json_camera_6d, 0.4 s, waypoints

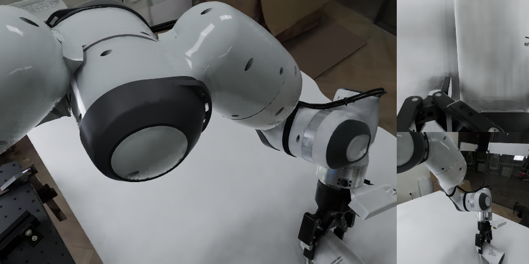R 261 253 759, -9 95 31, -82 11 -56, 88. Camera 767, 0 -64 -77
{"arm": {"position": [0.261, 0.253, 0.759], "rotation": [0.562, 0.303, -0.770, -0.823, 0.109, -0.558], "gripper": 0.088}}

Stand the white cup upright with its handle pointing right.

{"arm": {"position": [0.265, 0.246, 0.750], "rotation": [0.543, 0.436, -0.718, -0.827, 0.131, -0.546], "gripper": 0.089}}
